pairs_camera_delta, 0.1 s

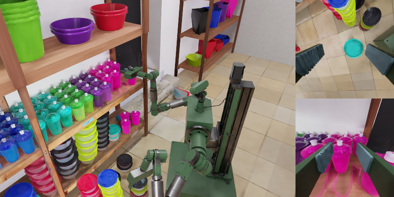R -205 -235 1878, -78 -23 57, 61 -45 65, 47. L -66 501 1305, -27 76 60, 78 -19 60, 86. Base. Head -33 28. Camera 1535, 0 -83 -56

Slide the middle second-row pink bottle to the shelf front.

R: position x=-3 y=+2 z=-1 rotation rx=-0.1 ry=-1.1 rz=-0.8 grip=-1 | L: position x=+0 y=+0 z=+0 rotation rx=+0.0 ry=+0.0 rz=+0.1 | head pan=+0.1 tilt=-0.1
